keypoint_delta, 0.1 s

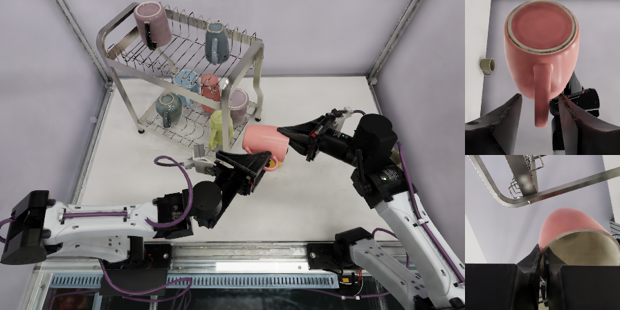R 106 506 352, -80 12 59, -7 95 -29, 4. L 59 538 295, 54 3 84, 2 -100 2, 44. Camera 848, -2 87 50, 100 2 0

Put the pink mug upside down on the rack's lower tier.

R500500500500504499500496501 L500500500501504500501495500
